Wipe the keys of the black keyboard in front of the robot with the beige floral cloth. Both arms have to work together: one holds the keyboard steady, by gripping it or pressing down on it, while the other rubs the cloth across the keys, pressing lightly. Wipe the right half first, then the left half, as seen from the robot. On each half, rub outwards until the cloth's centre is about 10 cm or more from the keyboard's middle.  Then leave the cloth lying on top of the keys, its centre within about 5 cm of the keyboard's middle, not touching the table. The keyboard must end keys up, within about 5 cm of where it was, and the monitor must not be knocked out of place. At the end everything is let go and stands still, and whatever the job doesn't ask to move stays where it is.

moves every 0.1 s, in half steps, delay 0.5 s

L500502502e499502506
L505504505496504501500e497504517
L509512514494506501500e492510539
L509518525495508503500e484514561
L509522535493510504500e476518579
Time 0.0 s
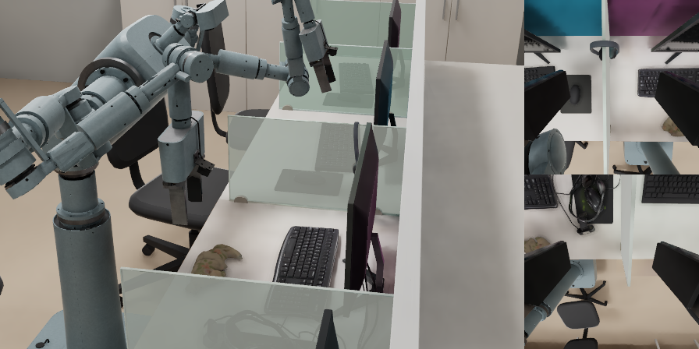C525 R463675580502600504477504403088e402628523 L551675780532595494479501402087e530683813

L507526543488512502500e465520595
L502526551488514502500e452520612
L496526558488514502500e442514622
L490520561486514501500e427508630
L481514565485514499500e412498635
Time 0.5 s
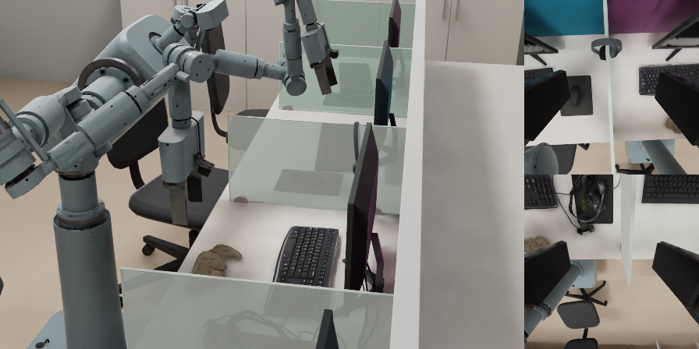C525 R463675580502600504477504403088e402628523 L553680786529595488472496404087e525686826

L473504567485514497500e399484633
L464492565485512497500e387468632
L457480558487512495500e379450623
L453468551488512492500e372436612
L452454543488512490500e369418599
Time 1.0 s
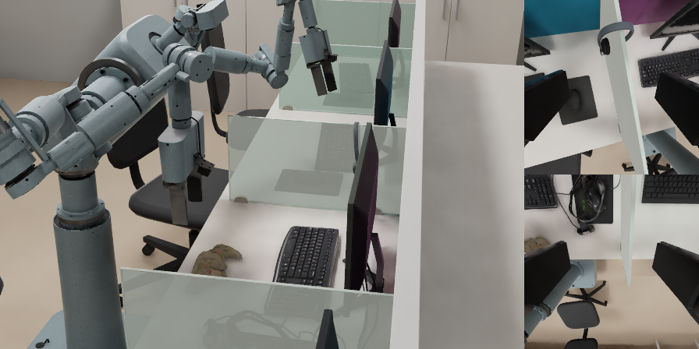C525 R463675580502600504477504403088e402628523 L550686800525592471458484411087e507687858

L450444533490510490500e369404585
L449440519492508491500e373390567
L453432508492510489500e379380548
L463422498493508485500e384376530
L465434487496506491500e400370513
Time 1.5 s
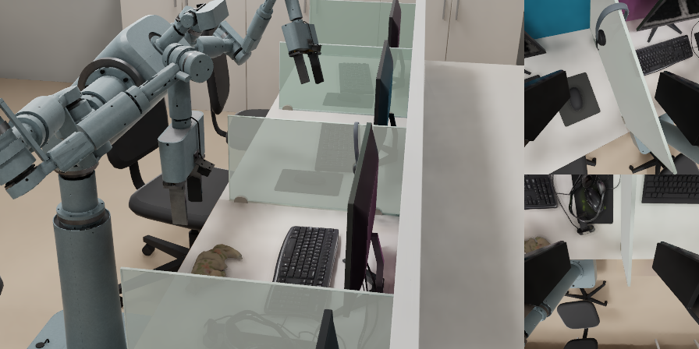C525 R463675580502600504477504403088e402628523 L538680814525586455445475421087e476673888

L472434475496506491500e414376500
L478436472498506490500e426382489
L482444465498504490500e439392480
L489454466500504490500e452406475
L493460469500504492500e462418473
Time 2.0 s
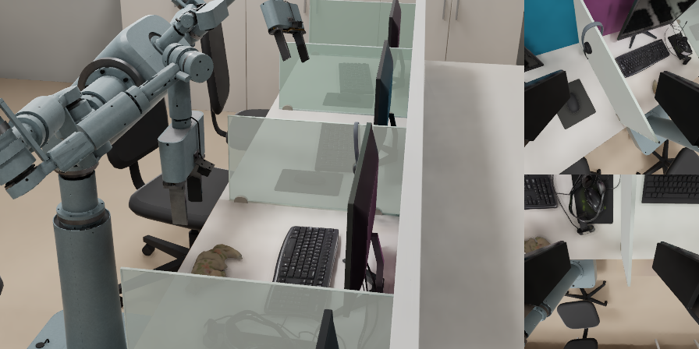C525 R463675580502600504477504403088e402628523 L526662813529579446435475428087e445643901

L496468472e472434475
L500476480499502496500e484456481
L501486487e490478490
L501494496e495494497
L502494498
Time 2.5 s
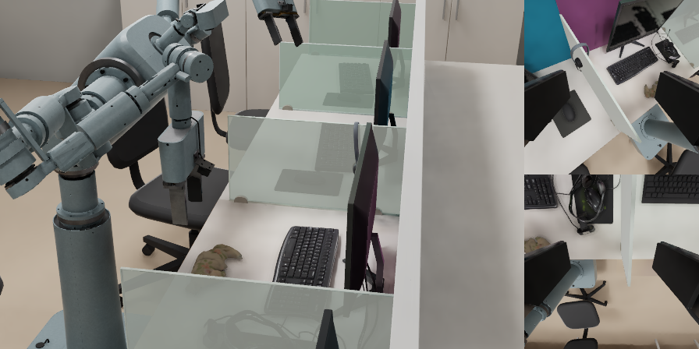C525 R463675580502600504477504403088e402628523 L522648804532576443430479432087e429616897

L502494498
L502496500
L502496500
L502494498
L502496500
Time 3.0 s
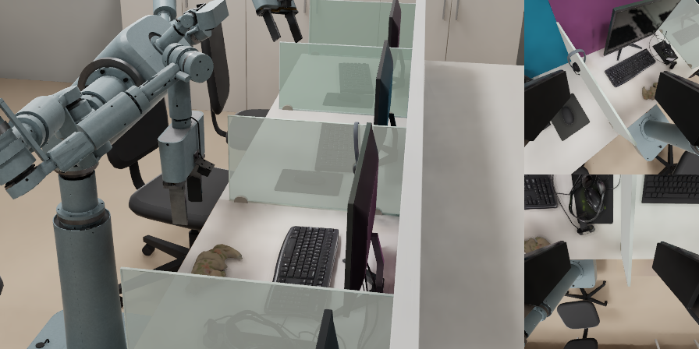C525 R463675580502600504477504403088e402628523 L521646801533575443429480432087e426607893

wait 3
R502506510502496502500 L498508490504506499486
R506514519502492502500 L496518482508510500486
R511530543507484505500 L492542463517522503480
R515542562509476506500 L489560445523534503484
R518554578512470510500 L485572438526540507480
R521562592517464511500 L484580434530542508484
R516566595515462511500e585490515 L484582434530542508480
R514568595515462511500e592494522 L485582436530544508483
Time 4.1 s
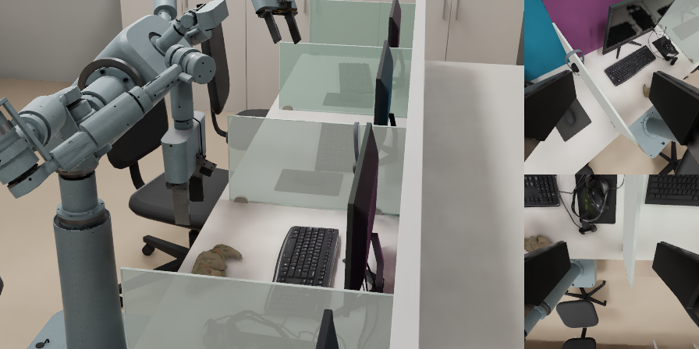C525 R465678585501600507483507402088e407628524 L521649796528579445423484439064e432601890

R512566598517462511500 L488582441530542506479e615414386
R508568598517464511500 L490584443530542506483e614426372
R506568597515462511500 L494588450530542506480
R502568598515460511500 L494590452530542506484
R500568598512464498500 L498600453517522505500
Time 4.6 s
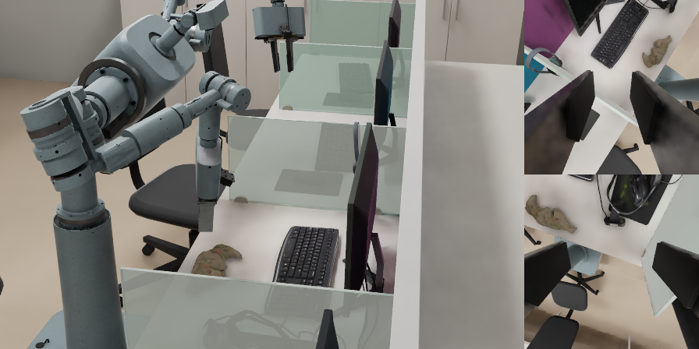C525 R471694609488598519516520403088e427628527 L517668779505592461404493471032e458580874

R498568598509464486500 L502610453505504503500
R496568597508464480500 L504616462
R494568599507466476500e579518565 L508620468e577520398
R490566598507464474500e579516573 L511622475e574530395
R487568597507464474500 L514624481
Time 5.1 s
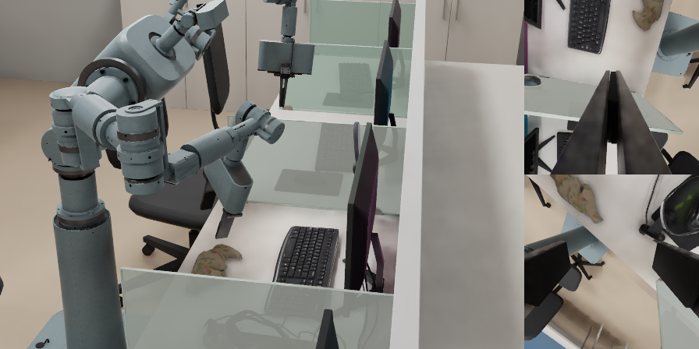C525 R473713636475594525546534418088e454635539 L517691763493598484400493504000e487568842

R486568597507464474500 L514622479
R482566598507464476500 L514622479
R478566599507466476500 L514624479
R477566597507466474500e555540607 L512624479
R477556585506468478500e541534598 L511608483
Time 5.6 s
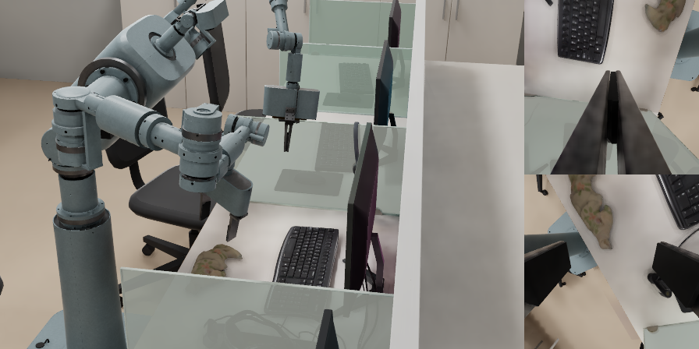C525 R473731663489596526577524441088e475643557 L521723754492598484400492504000e508576816

R480548570505474483500 L509594486
R484532550504484489500 L506564491
R488520529503490493500 L501540496
R495510513502494498500 L501518496
Re504492507 L500504500
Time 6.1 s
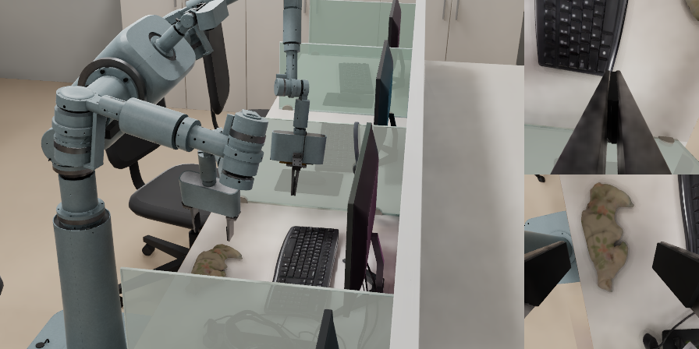C525 R468748689503595531595506471088e489653580 L526754748491598485400492504000e523593793

Re503492505
hold
hold
hold
R498514500 L500512498
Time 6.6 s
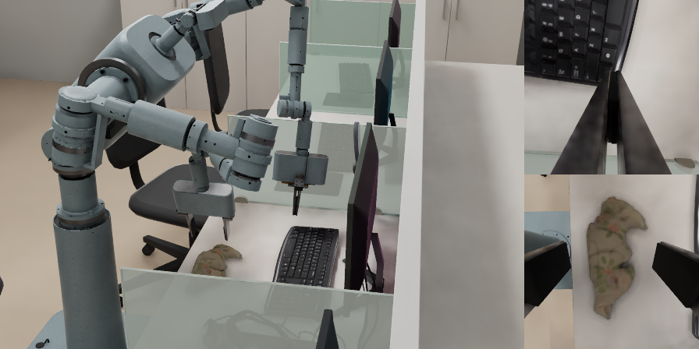C525 R466754696506594534598501479088e493659590 L527764746491598485400491504000e527603785

R498530500 L501524496
R494562499 L501538494
R491588498 L501548494
R493582497 L498536498
R494568499 L496520501
R496546499 L498512500
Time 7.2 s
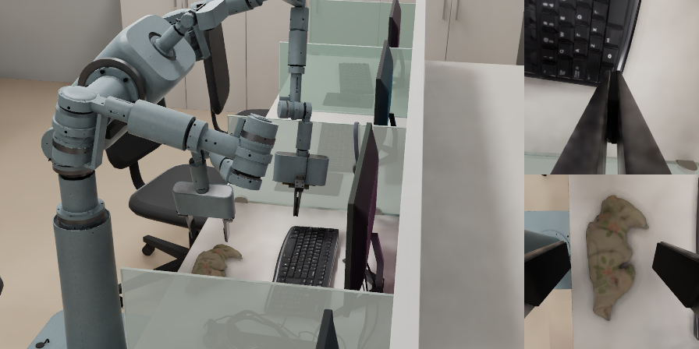C525 R466757696506594533598501479088e492661591 L527766746491598485400492504000e528605784

R498528500 L500508500
R498512500 L500504500
hold
hold
hold
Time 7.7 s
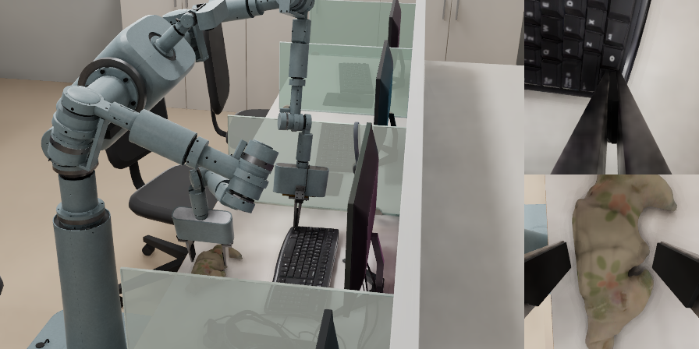C525 R464776695506594533598502479088e490672592 L527774745491598485400492504000e529611779

hold
hold
hold
hold
R500500500500502500495
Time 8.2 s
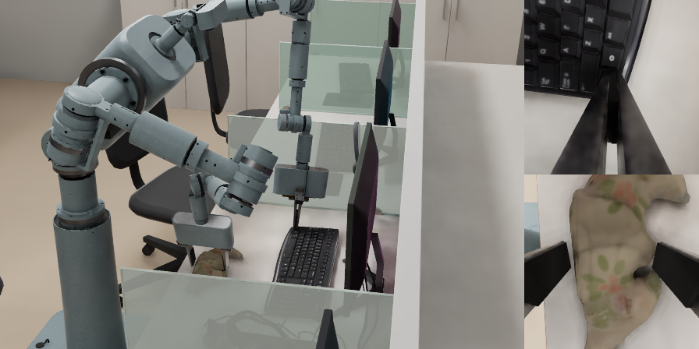C525 R465777695506594533598501479088e489674592 L527774745491598485400492504000e529612779

R500502500500502500495
R500500500500500500489
R500500500500500500489
R500500500500500500489
R500500500500500500489
R500500500500500500489
R500500500500500500489
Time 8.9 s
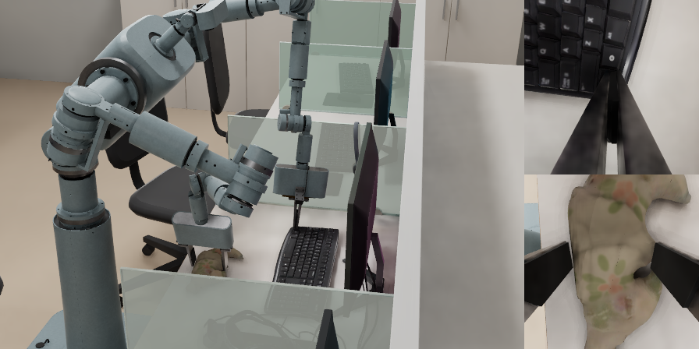C525 R465777696506594533598501479078e489674592 L527774745491598485400492504000e529612779

R500500500500500500489
R500500500500500500489
R500500500500500500489
R500500500500500500489
R504486501500500500489
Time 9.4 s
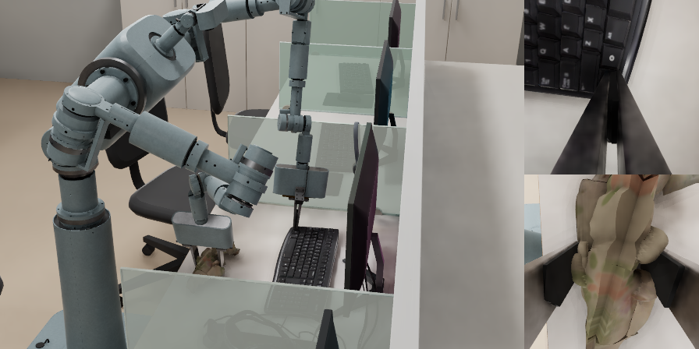C525 R465777696506594534598501479058e489674592 L527774745491598485400492504000e529612779

R506472501500500500489
R521446502500498498489
R533424503500498498489
R560432502500500500495
R581448497500500500495
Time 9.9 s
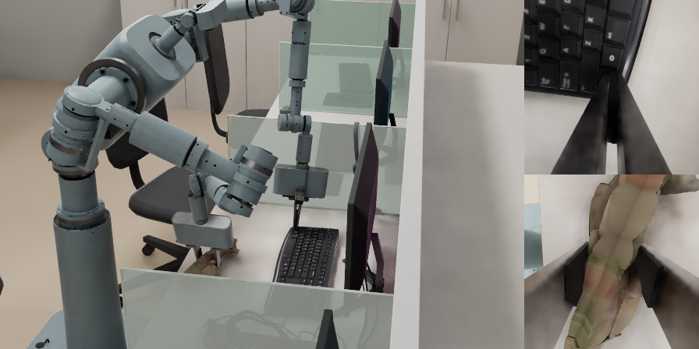C525 R464777695506594533598502479040e490672591 L527774745491598485400492504000e529612779

R609472492500500498489
R624490488500500498489
R632498487500500500489
R630500487500500500489
R630500487500502500495
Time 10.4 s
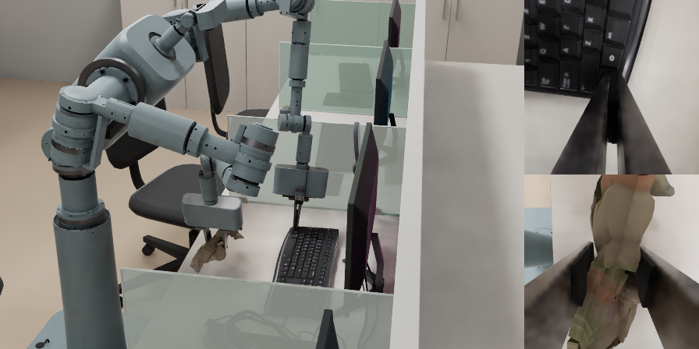C525 R476761696505594533598501481034e492661589 L527774745491598485400492504000e529612779

R629500490500500500495
R609502492500500500495
R589506494500502500505
R564528501
R544548505
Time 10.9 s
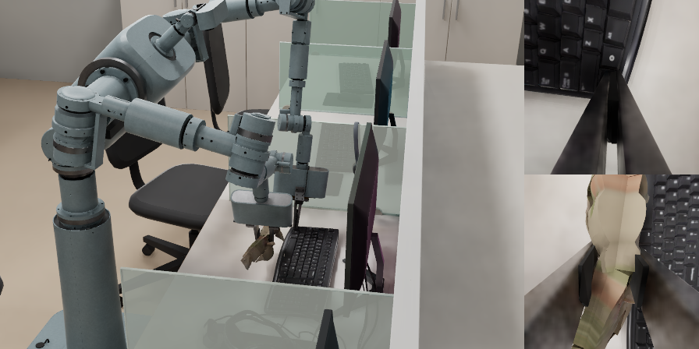C525 R511760693506594533598500482028e492656586 L527774745491598485400492504000e529612779

R524546505
R511536506
R505526503
R500518500
R500508500
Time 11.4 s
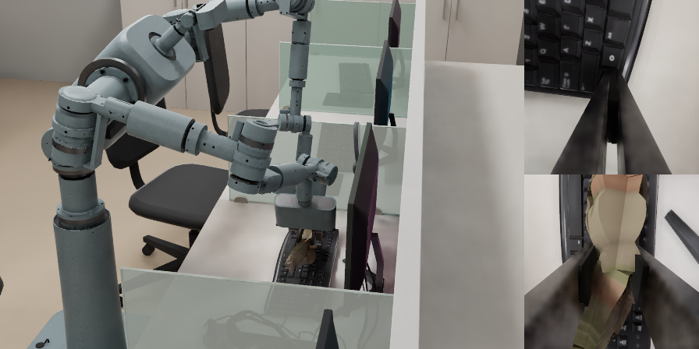C525 R533765691506594533598500482028e492661590 L527774745491598485400492504000e529612779

R498504498
hold
hold
hold
hold
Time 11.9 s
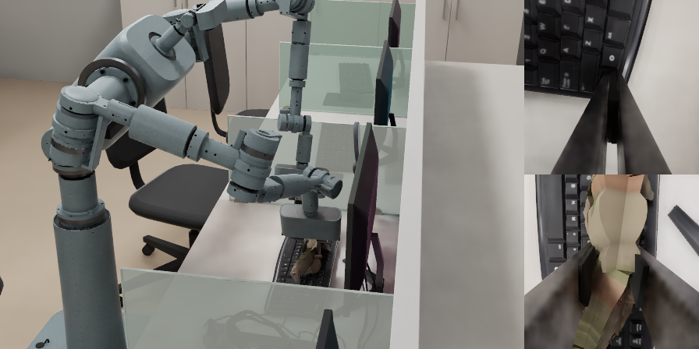C525 R536770693506594534598500481028e492666593 L527774745491598485400492504000e529612779

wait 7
R498502490
R496502482
R492502463
R491502445
R490502431
R488502421
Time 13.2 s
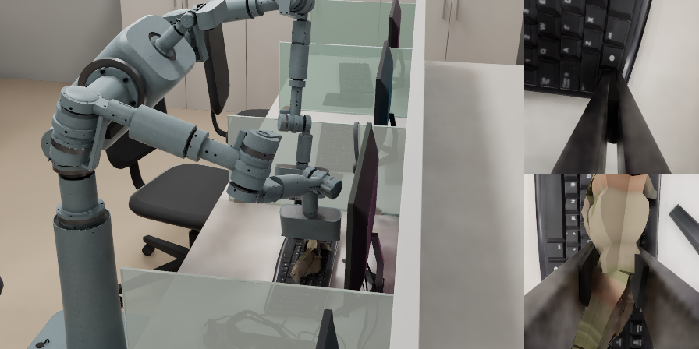C525 R535770693506594534598500481028e491666591 L527774745491598485400492504000e529612779

R485502419
R487502419
R489502427
R489502437
R493502457
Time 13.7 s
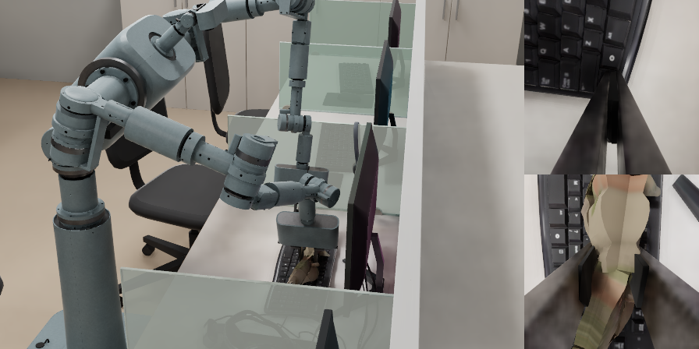C525 R532770679506594534598500482028e487665580 L527774745491598485400492504000e529612779

R496502470
R499502494
R502502510
R507502531
R508502549
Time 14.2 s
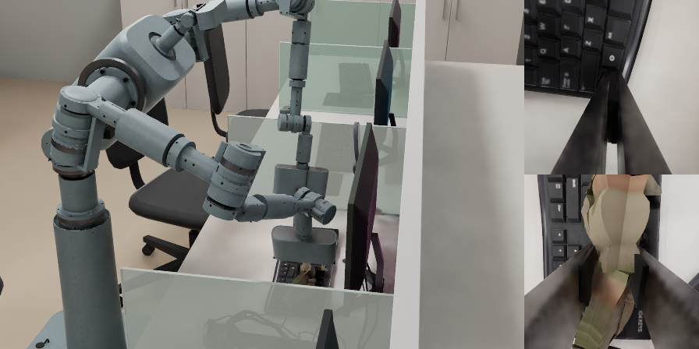C525 R529770662506594534598500481028e482663568 L527774745491598485400492504000e529612779

R510500565
R512500577
R513502591
R515500601
R516500607
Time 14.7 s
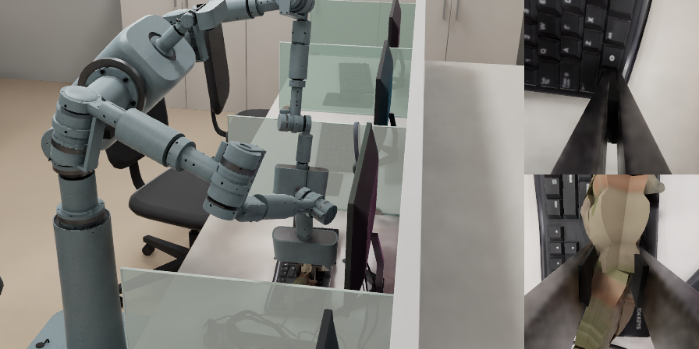C525 R531770666506594533598500481028e483663572 L527774745491598485400492504000e529612779

R517500609
R516500607
R515500603
R514500595
R510500588
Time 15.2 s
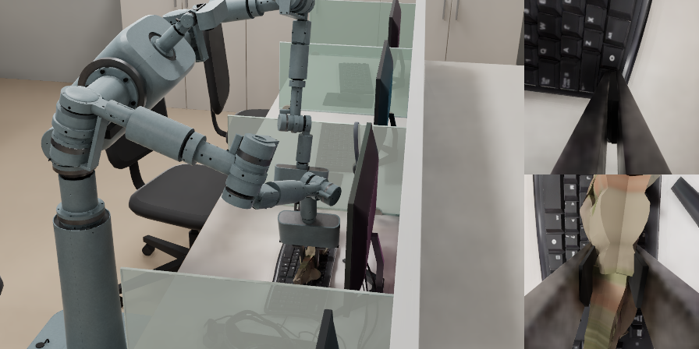C525 R535771691506594533598500481027e490667591 L527774745491598485400492503000e529612779

R509500572
R508500560
R504500540
R501500526e493518524
R499500504e494518499
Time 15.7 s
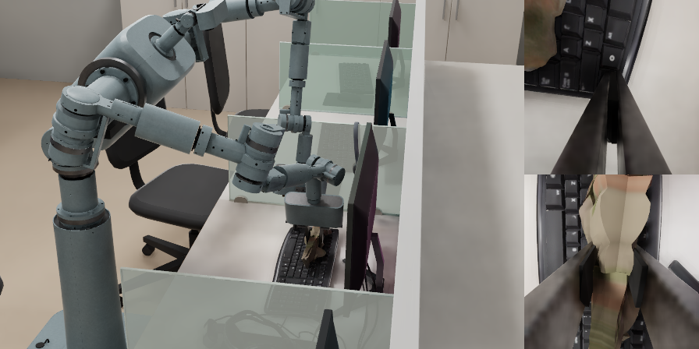C525 R540771716506594533598500481027e494671615 L527774745491598485400492503000e529612779

R495500487
R492500463
R491500447500500500505
R486502431
R484502422
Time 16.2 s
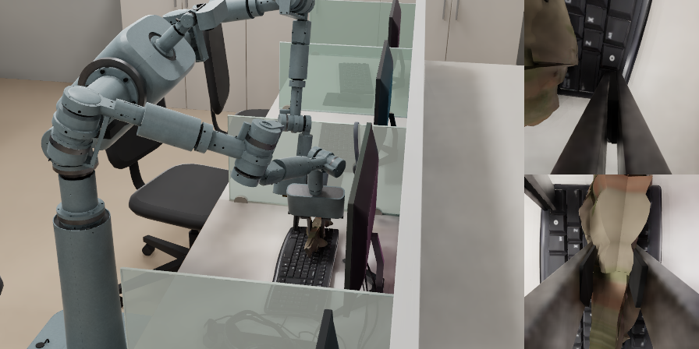C525 R541771726506594533598500482027e493673624 L527774745491598485400492503000e529612779

R480500423
R480502423
R481502430
R481500439
R487500456
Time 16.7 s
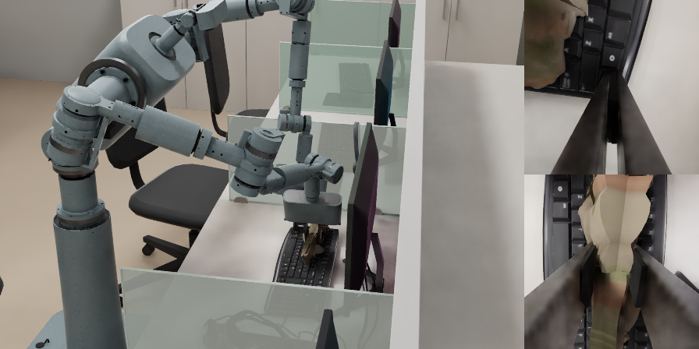C525 R537771712506594534598500482027e493673610 L527774745491598485400492503000e529612779

R492502473e490506473
R496500489e493508487
R499500496
hold
hold
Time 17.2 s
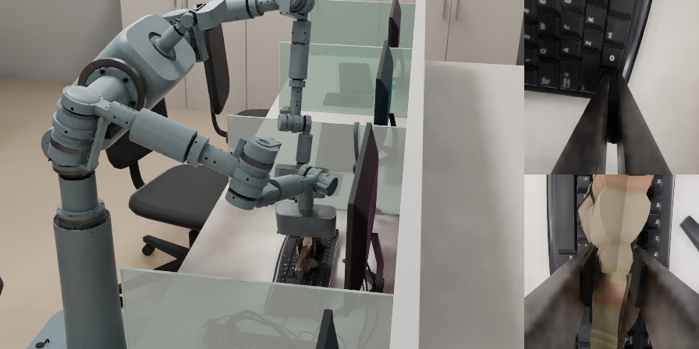C525 R532771695506594534598500482026e491671594 L527774745491598485400492503000e529612779

hold
hold
hold
hold
R500500500500500500540
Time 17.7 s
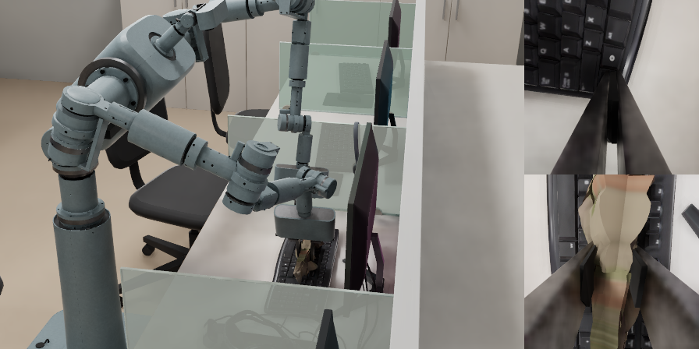C525 R532771694506594534598500482026e490672591 L527774745491598485400492503000e529612779

R500500500500500500540
R500500500500500500540
R500500500500500500524
R500500500500500500509 L500496500
L500490500
R500488500 L500478500500498500540
R500476500 L500468500500498500540
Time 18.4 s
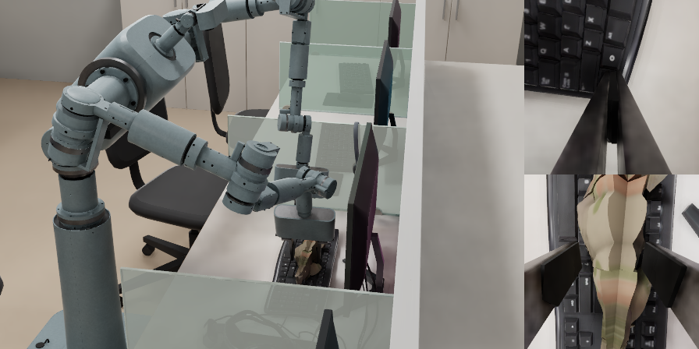C525 R532771694506594533598500482079e490672591 L527774745491598485400492503000e529611779

R497446496 L498454502500500498540
R494422493 L495442503500500498540
R483404479 L493438504500500500537e487452546
R472394465 L489442504498500500518e488456550
R471408459 L489452504
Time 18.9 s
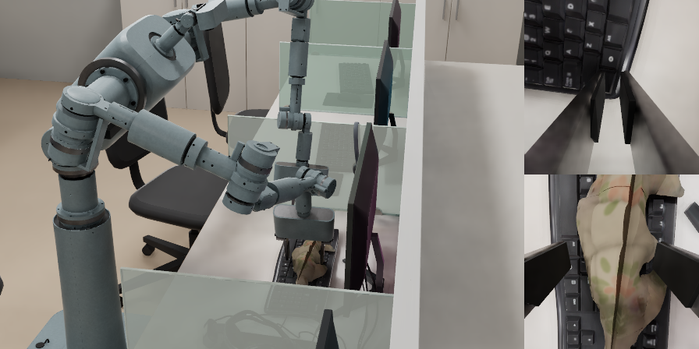C525 R531770693505594533598501482087e490669589 L527771745491599485400492503035e528608781

R469426459 L489462506
R477452470 L493476504
R488470482 L496486503
R496486493 L498494500
hold
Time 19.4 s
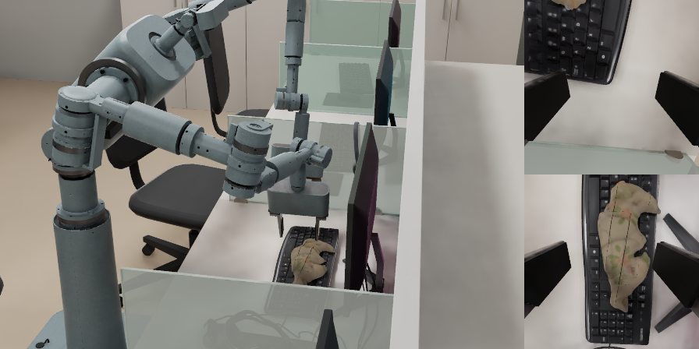C525 R525745687505594533598501482087e489657581 L524756747491598485400492503088e525597788

hold
hold
hold
hold
hold
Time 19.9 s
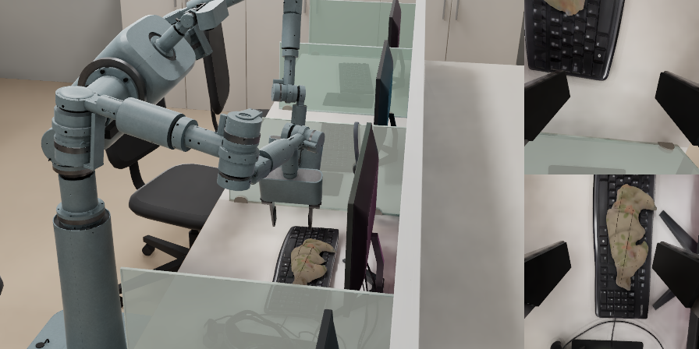C525 R521738682505594533598501482087e487650574 L523752747492598485400492504088e523593790

hold
hold
hold
hold
hold
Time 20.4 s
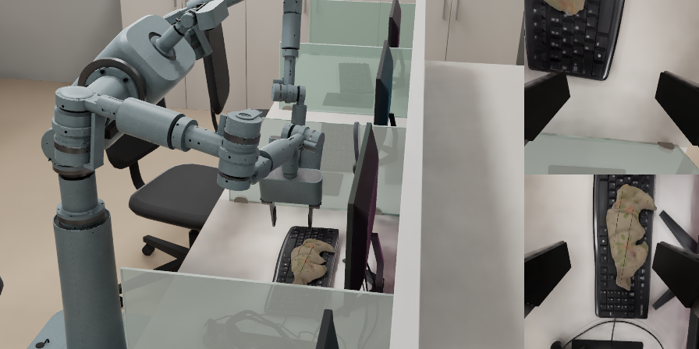C525 R521738682505594533598501482087e487650574 L523752747492598485400492504088e523593790

hold
hold
hold
hold
hold
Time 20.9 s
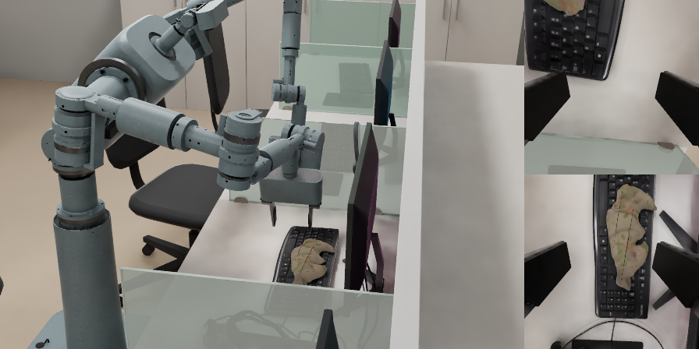C525 R521738682505594533598501482087e487650574 L523752747492598485400492504088e523593790

done
